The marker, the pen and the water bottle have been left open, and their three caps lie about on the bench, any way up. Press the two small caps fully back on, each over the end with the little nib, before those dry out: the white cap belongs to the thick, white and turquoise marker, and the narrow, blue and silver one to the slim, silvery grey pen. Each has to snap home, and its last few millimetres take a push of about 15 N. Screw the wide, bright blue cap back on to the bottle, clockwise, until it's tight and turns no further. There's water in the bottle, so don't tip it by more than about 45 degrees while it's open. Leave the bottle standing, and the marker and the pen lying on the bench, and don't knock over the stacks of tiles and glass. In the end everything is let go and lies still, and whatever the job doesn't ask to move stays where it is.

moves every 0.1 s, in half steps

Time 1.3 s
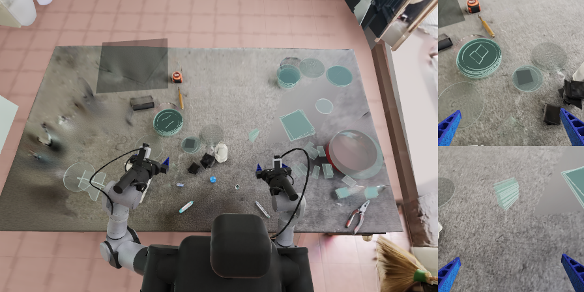C568 R564781341488557581599502513104e573777235 L430751340523558578596501471103e401753244

R495508490490492495460 L518524495492506506460
R493516478481486489460 L535548488483514511460
R495512482483488489460e559484527 L537548488483514511460
R493514482482486491477e570478528 L535548488483514511478
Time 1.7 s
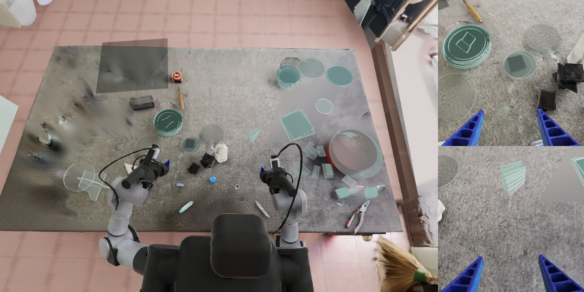C568 R562784337485567573598498522054e580775239 L436759338525568569593504463052e400751246

R493518478479482487490 L539554484481516513491e485470517
R495514482483486489500 L535548486483514511500e483468515
R487522475483486491500e543478520 L531548478483514513500
R480530467482482491500e551476513 L533554472481516513500
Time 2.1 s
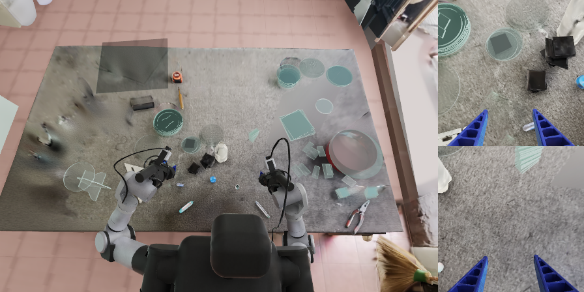C568 R560788331483577561594495533049e588771244 L444770334525578557588507452048e398746250

R484530467482482491500 L529550474483514511500
R476534467490486497500 L525546473485512511500e491476515
R468542464496486502500e524498461 L522546469483512513500e489470515
R464550454496484504500e529496450 L522548467483512513500
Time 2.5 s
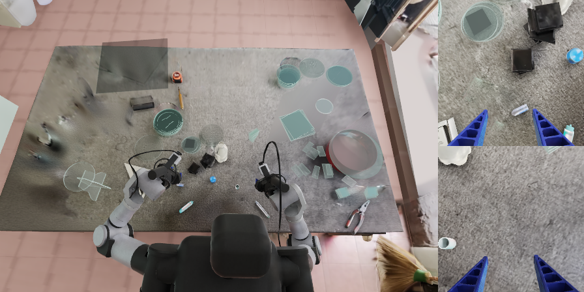C568 R554796324477581554590496544049e593770240 L449780328523587544582508443048e397743253

R478534467498490500500 L515532479488508509500
R472532471506494506500 L515534473488508509500
R462538470515494513500 L516544461485510511500e495480512
R456552458515494515500 L519552451481512511500e495476516
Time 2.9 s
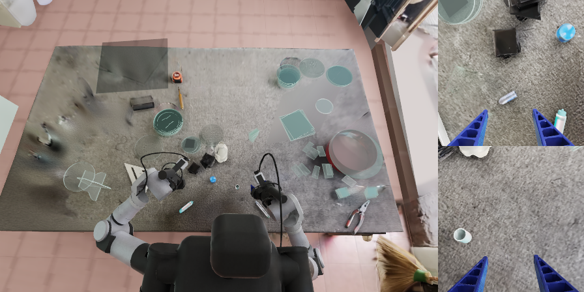C568 R548804318469576558587498549049e593771226 L452788321519592534578507437048e398742256

R474532471509498510500 L511532471488508509500
R479526477510500507500 L510532469488508509500
R473522485521500511500 L512542457487510511500
R468536472517500515500e486484415 L513550447483512511500e503490514
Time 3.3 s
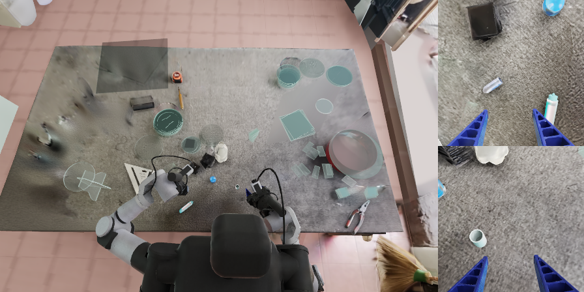C568 R542808315463565566587498550049e590770210 L455796313514596523573506432048e399742258

R485526481508502508500 L508530466488508507500e495478514
R485526483510502507500 L502528466490506509500
R475522487519502511500 L505538452487508511500
R479536477515502511500 L509542443485510511500
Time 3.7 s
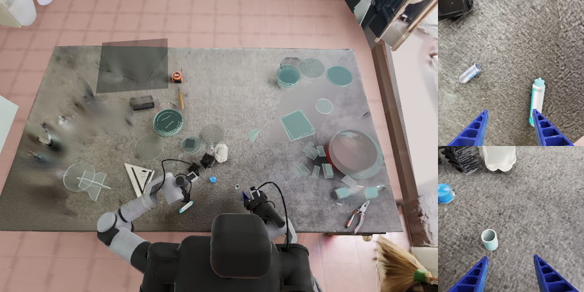C568 R538812313460556573587499549049e587768200 L456802305510598515569504428048e400741260

R485522485510502507500 L504528464490506507500e499486510
R487522485508502506500 L502522470492506504500e495478512
R485516489510502507500 L499522472492506506500
R489520487506500506500 L503522472492504504500
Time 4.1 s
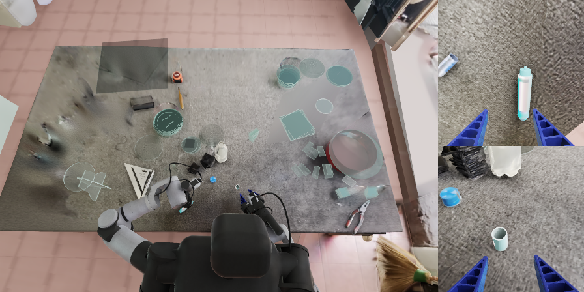C568 R535816310458545579588500547049e586765194 L457808297505600507565502424048e400739262

R491516490506500506500 L503516478494504504500
R492514492504500504500 L501514482494504504500e501486512
R493512490502500502500 L501512486e499480514
R496508494504500502500 L497508490498502504500
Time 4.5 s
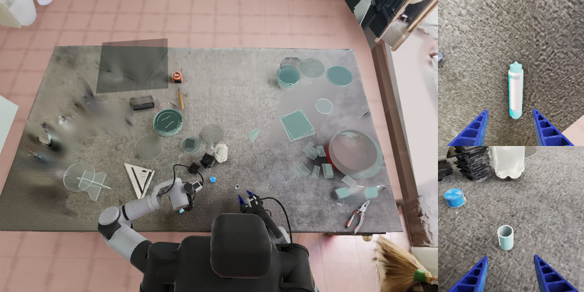C568 R533817309457541580588500547049e586765194 L457811294504600504564501423048e400738263

R496508494 L499508490
R496508494502500502500 L502506492498502502500
R496506496 L501506490e500488508
R498510494502500502500 L501506490496500500500e499484510
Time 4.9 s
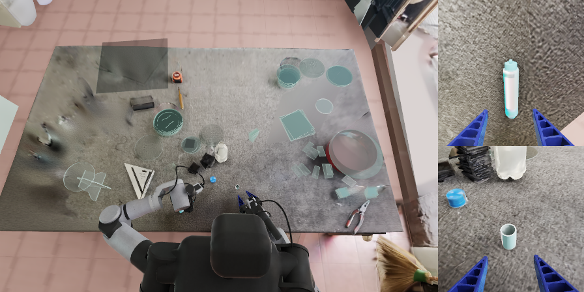C568 R532818309457538582588500547049e586765193 L457812292502600502563500423048e401738264

R498506496 L498506492
R498506496 L498504498
hold
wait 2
R489512519 L498526500
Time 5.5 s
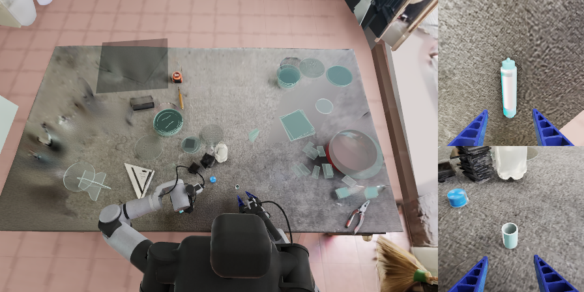C568 R532819308456538582588500547049e586765193 L457813291502600501563500423048e400737265

R482518533 L498544502
R480514537 L498544496
R489510521 L500524498
R491508517 L500520498
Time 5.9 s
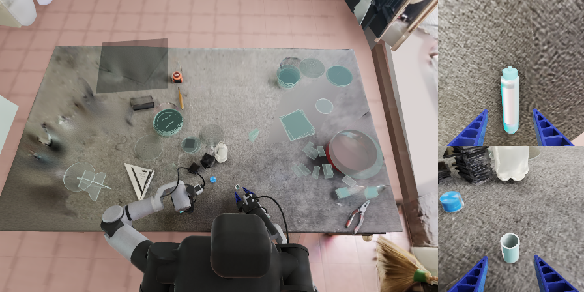C568 R529822315456538582588500547049e583769199 L457821292502600502563500423048e402740264

R489510519 L500524500
R489508519 L500524496
R493508514 L500518498
R495506512 L500516498
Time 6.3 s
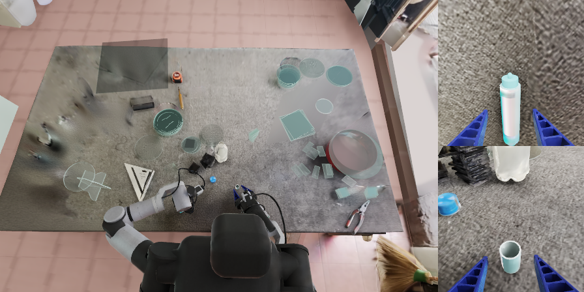C568 R527823318456538582588500547049e581771202 L457825292502600502563500423048e402742263

R495504510 L500514498
R494504508 L500512498
R496504508 L500510500
R496504508 L500510498
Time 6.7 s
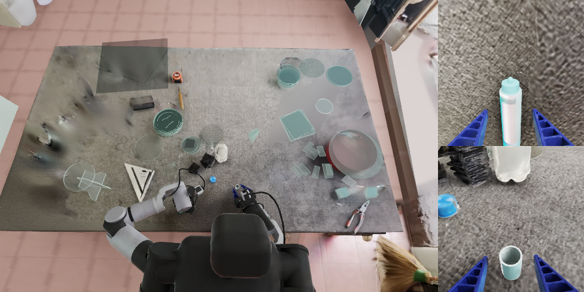C568 R526824320456538582588500547049e580772204 L457827292502600502563500423048e403743263

R496504508 L500510498
R498502506 L500506498
hold
hold
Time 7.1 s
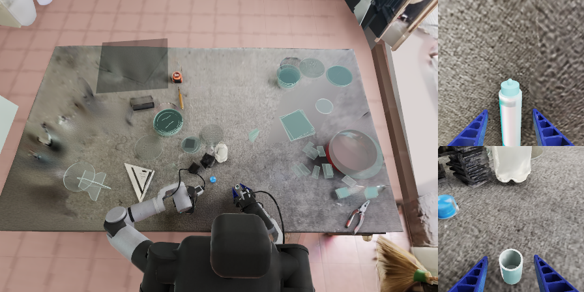C568 R525824320456538582588500547049e580772205 L457828292502600502563500423048e403743263

hold
R500500500500500500460 L500502500500502502460
R500500500500500500460 L500502500500502502460
R500500500500500500466 L500500500500500500467
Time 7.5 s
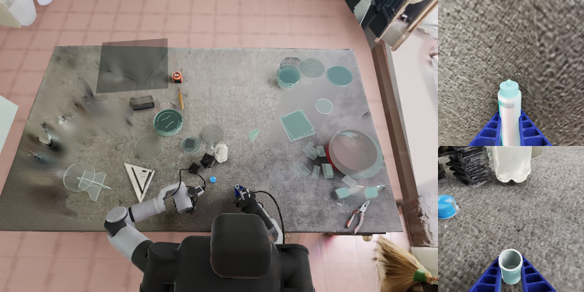C568 R525824320456538582588500547020e580772205 L457828291501600501563500422018e403744263

R500500500500500500481 L500498502500500500482
R500500500500500500481 L500498500500500500482
R500500500500500500481 L500500502500500500482
R490458501504498500490 L500460502498496500490
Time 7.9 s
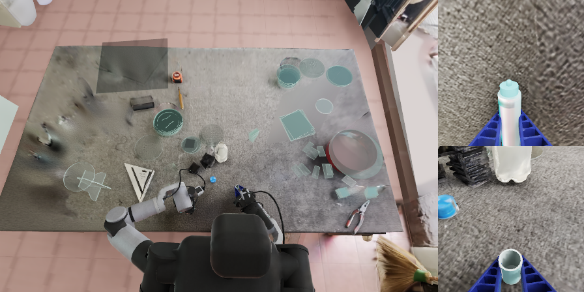C568 R525823320456538581588500547020e580772205 L457827291501600500564499423018e403743263

R480416503506494498490 L502418502494492502490
R462414508514488499490 L506430508492486502490
R448438509520484499490 L508460506488480503490
R448460505518484497490 L506476504488482505490
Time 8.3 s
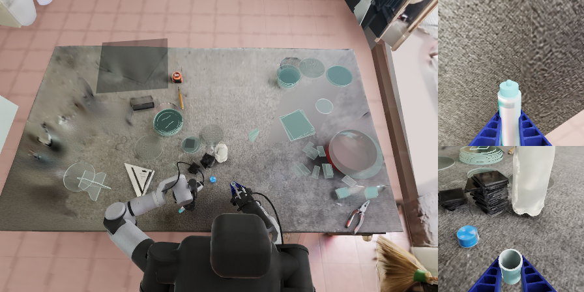C568 R517809322450531581584493555020e580772205 L458815291499600492572495431018e405739268

R446458505520484495490 L506474506488482505490e516476533
R444456503522480495490 L508472502484478505490e514468537
R456466502516484497490e520502529 L502478506488482505490
R456468502518484493490 L504476504488482505490
